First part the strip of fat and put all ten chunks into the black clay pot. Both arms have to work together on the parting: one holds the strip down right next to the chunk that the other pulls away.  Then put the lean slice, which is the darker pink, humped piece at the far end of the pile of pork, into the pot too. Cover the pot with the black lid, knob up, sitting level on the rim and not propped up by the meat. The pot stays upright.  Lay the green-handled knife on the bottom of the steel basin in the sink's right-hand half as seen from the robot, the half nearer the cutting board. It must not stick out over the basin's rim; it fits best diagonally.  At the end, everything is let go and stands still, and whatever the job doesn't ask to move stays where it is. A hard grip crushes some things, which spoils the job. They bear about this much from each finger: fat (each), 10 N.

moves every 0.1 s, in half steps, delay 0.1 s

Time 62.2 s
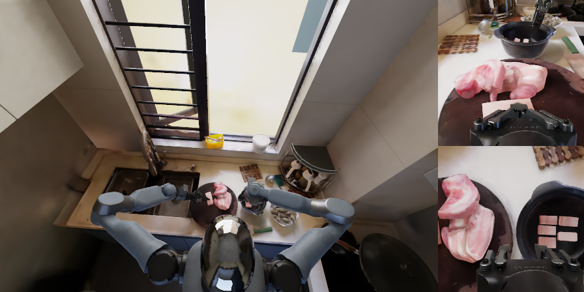C550 R538777368490597522599511500044e626682316 L488789374582557510512501401000e380685318

R429500498506490497500e454516552
R430500500506490497500e452520552
R427502499504490498500
R430500502506490497500
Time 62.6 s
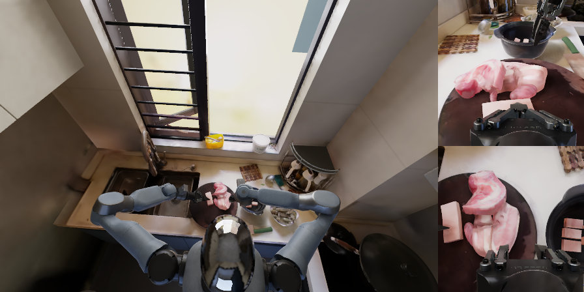C550 R524777367490596525599508508044e617684326 L488789374582557510512501401000e380685318

R430500502506490497500
R430500502506490497500
R430500502506490497500
R430500502505490495500
